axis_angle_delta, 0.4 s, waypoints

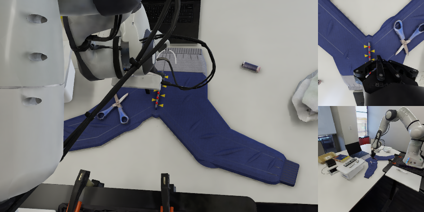R 550 -9 41, -1 1 -100, 9 100 1, 1. Camera 4 -199 850, 51 16 -85, 9 -99 -13

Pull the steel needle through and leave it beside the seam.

position: -0.4 -0.6 -0.8; rotation: -0.16 -0.25 0.96 2.3; gripper: 0.0
